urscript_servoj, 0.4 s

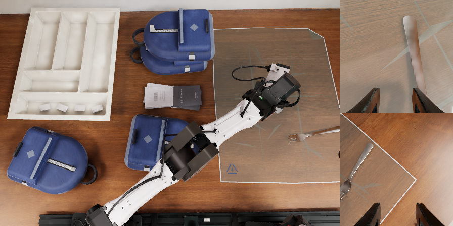R joints -46 60 58 -57 0 0, 184 -434 213, 35 -36 -87, -72 -70 0, 35. L joints -52 161 140 -24 -14 -29, 463 -261 18, 60 -38 -70, -35 -91 20, 32. Camera 59 55 896, 32 3 -95, 5 -100 -2
servoj([-0.8024, 1.0456, 1.0095, -1.0035, -0.0081, 0.0002]) # right
rq_move(161) # right
servoj([-0.9061, 2.8088, 2.4422, -0.4190, -0.2395, -0.4988]) # left
rq_move(169) # left

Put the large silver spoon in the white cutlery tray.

rq_move(162) # right
servoj([-0.9075, 2.8460, 2.4820, -0.3446, -0.2468, -0.4751]) # left
rq_move(168) # left
